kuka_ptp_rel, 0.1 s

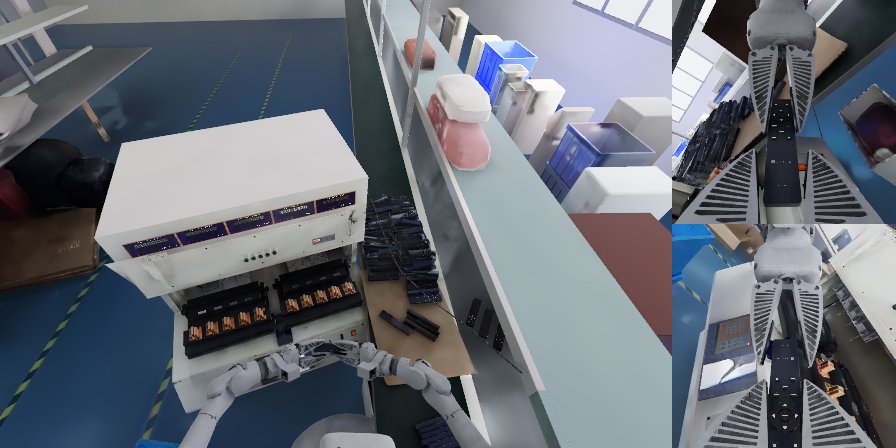R joints -54 -34 -24 -99 -30 28 31, 449 61 96, 38 85 -37, 64 5 77, 34. L joints 64 47 8 -90 20 -44 -27, 448 119 94, 47 -80 -37, -64 -2 -76, 52. Camera -41 20 1322, 69 4 -72, 4 -100 -2

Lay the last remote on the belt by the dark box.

R: PTP_REL {A1 -0.37, A2 -1.21, A3 1.00, A4 0.25, A5 1.22, A6 1.00, A7 0.04}
R: GRIP(0.0)
L: PTP_REL {A1 1.69, A2 1.18, A3 -1.49, A4 -0.64, A5 -1.02, A6 -0.64, A7 0.02}
L: GRIP(56.1)
